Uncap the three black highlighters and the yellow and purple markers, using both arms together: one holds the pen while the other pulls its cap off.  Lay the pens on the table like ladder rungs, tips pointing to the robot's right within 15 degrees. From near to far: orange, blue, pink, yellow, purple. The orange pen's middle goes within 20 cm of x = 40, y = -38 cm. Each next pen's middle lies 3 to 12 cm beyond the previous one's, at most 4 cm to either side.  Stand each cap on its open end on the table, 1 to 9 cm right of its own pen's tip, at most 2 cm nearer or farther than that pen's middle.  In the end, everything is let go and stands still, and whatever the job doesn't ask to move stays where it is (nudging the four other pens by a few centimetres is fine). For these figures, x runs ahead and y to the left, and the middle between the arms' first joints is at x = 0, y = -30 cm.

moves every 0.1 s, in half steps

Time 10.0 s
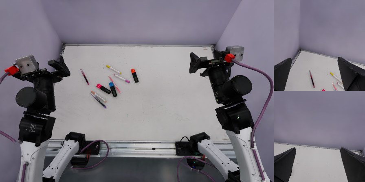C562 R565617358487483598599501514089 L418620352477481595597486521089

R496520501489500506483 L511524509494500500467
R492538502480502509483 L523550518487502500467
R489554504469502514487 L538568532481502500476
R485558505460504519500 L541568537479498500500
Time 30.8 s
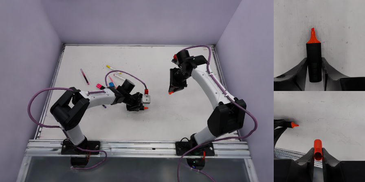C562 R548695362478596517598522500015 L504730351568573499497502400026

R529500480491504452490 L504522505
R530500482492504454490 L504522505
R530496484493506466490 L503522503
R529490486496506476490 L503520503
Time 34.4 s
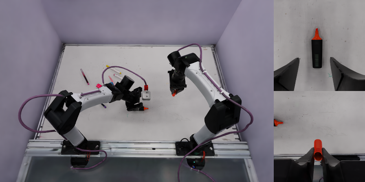C562 R551695360501599514600500498015 L502720353567574506503504400059

L436498537493440511500
L429500540492436509500
L427500541492434509500
L426502537492434509500
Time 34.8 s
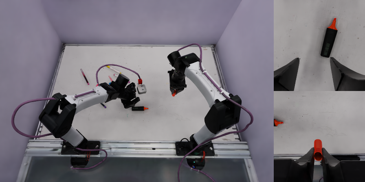C562 R551695359500599514600500498015 L494719359560577522529504404059

L428502536492434509500
L428504536490434508500
L429506534490434508500
L428508532490434508500
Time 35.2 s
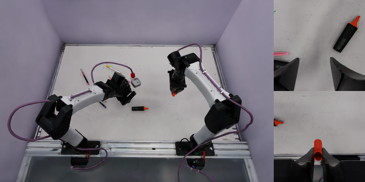C562 R551695359500599514600500498015 L485719365549580535554504416059

L432506530490434508500
L432502530491432505500
L435498534491432505500
L438494535493432504500
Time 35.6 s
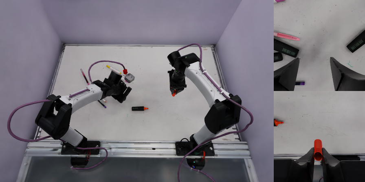C562 R551695359500599514600500498015 L476720368534584543575503433059

R496508499 L441492538494432502500
R489516497 L446492541494432502500
R479526494 L445496539494432502500
R472536490 L447500538492432502500
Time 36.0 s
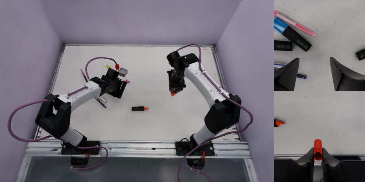C562 R550696360500599514600500499015 L469719372521585548590502456059

R467548483 L446506534490432503500
R465552484 L445508532490432503500
R464554486 L447508530490432503500
R463554489 L446508528492432502500
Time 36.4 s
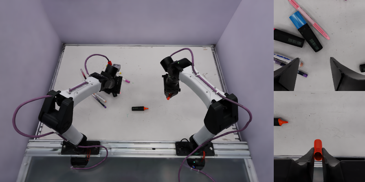C562 R544702357499599513600501500015 L463719376507587548598502482059

R463560491501506497490 L448506527492432501500
R465566490501506496490 L448508527492432501500
R467572490500506494490 L449508525492430501500
R468578492500506494490 L450510522490430501500
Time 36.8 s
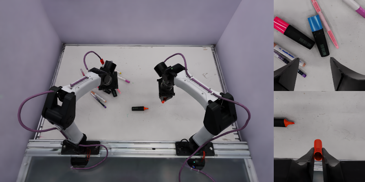C562 R537708354497599514600503500015 L458720380495589544600501509059

R473584494499506492490 L452510520490432501500
R475588495499506492490 L451512518490432501500
R482588497499506492490 L452512515492434501500
R489586499500504494490 L456512512492438502500
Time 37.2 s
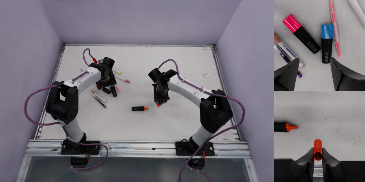C562 R533717353498599514600502500015 L453721383485592537593501536059

R496574499500504494490 L461510509494446502500
R503566501500504494490 L465510507494450502500
R503558501500504494490 L465510507494452502500
R506556498499502492490 L465510507495454504500
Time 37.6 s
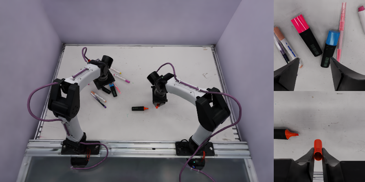C562 R531723354497599514600503499015 L451721384480593531585501553059

R509550495499502492490 L468510506495462504500
R511548494499502490490 L470510504495460504500
R513546494499502490490 L470510504495456504500
R513546494497502490490 L470510505495456504500
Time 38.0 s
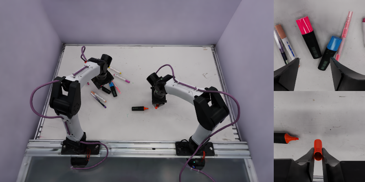C562 R531726354496599515600504499015 L449722385477594526576501565059

R514544491497502490490 L470514504495454504500
R516542491497502490490 L469516502494456502500
R516538491497502490490 L473514500495464504500
R516534491496502489490 L475510500496474506500
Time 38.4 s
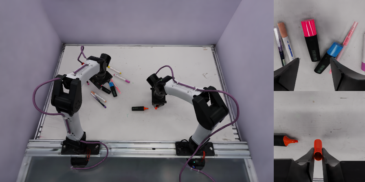C562 R531728354496599516600504499015 L448723386475595520565501576059

R516532491496502489490 L480508498497482505500
R515530489494502489490 L482506497498488507500
R516528491497502490490 L480506498498488507500
R516528491497502490490 L480506498498490507500
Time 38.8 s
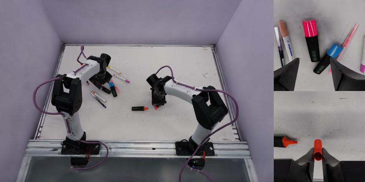C562 R531729354497599515600503499015 L447723385474595519562501578059

R513526489497502490490 L483506499498492507500
R510516492498500492490 L485504501497494505500
R504506499 L492502501
hold
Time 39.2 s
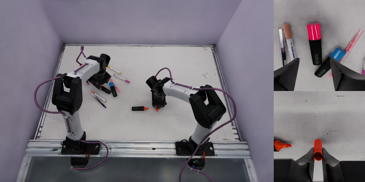C562 R532732353501599514600499498015 L445724385471594517560504580059

hold
hold
R500504500
R500508500
R500512500
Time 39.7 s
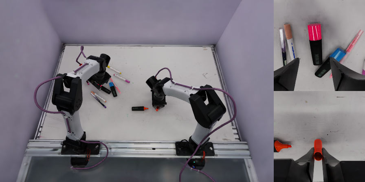C562 R532732353501599514600499498015 L445724385470594517559504580059

R501514497
R501514497
R500500500
hold
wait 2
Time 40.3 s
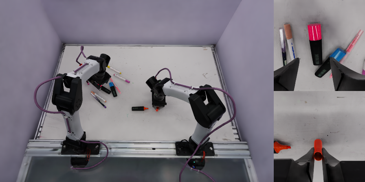C562 R532733353501599514600499498015 L445724385470594517559504580059

R500500500500500500514 L502504499502496499488
R500500500500500500506 L504508499500492500488
R500500500500500500517 L503520497500488500491
R500500500500500500508 L503532497500486500500
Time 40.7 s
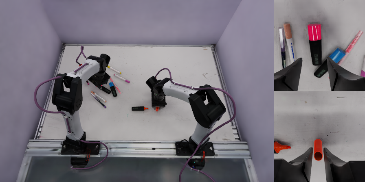C562 R532733353501599514600499498027 L445725385470594517557503582048

R500500500500500500508 L504532494500490500500
R500500500500500500515 L503538495500492500500
R500500500500500500514 L502540493
R500500500500500500511 L501542491
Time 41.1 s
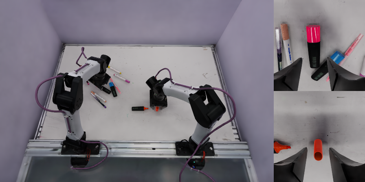C562 R532733353501599514600499498045 L446727386470594517555502584048

L501542491
L501540489
L501538489
L501536489
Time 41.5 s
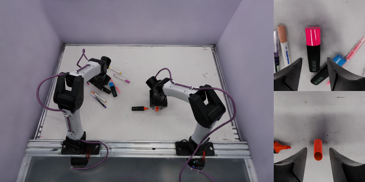C562 R532733353501599514600499498045 L446730386470594517554502584048

L501532489
L501530489
L501526489
L500524487
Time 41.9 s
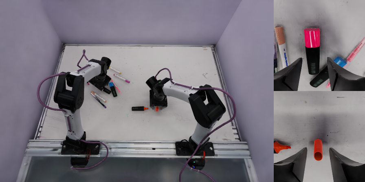C562 R532733353501599514600499498045 L446732386471594517554502584048

L500522487
L500520487
L499520485
L500518487
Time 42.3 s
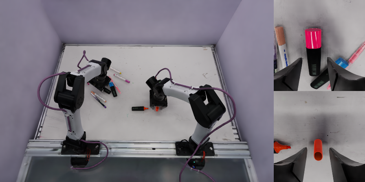C562 R532733353501599514600499498045 L446733385470594516554503584048

L499512492
L499504498
hold
hold
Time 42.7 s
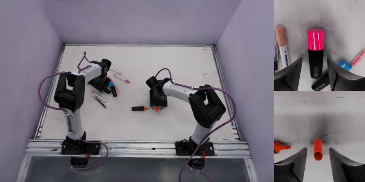C562 R532733353501599514600499498045 L445734385470594515553503585048

hold
hold
R500496500 L500500500500502500460
R500492500 L503500501500502500460
